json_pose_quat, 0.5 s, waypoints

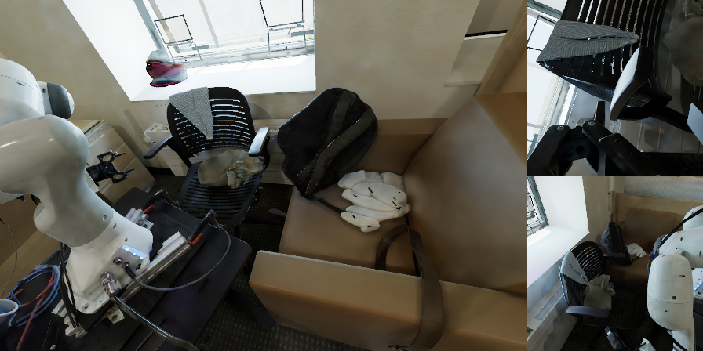R 271 485 -17, 92 -37 -15, -26 -27 -93, 77. Camera 30 -551 533, 51 48 -71, 52 -83 -19
{"arm": {"position": [0.271, 0.485, -0.017], "rotation": [0.265, -0.529, 0.544, -0.595], "gripper": 0.077}}

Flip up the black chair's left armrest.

{"arm": {"position": [0.373, 0.451, -0.027], "rotation": [0.259, -0.534, 0.528, -0.607]}}
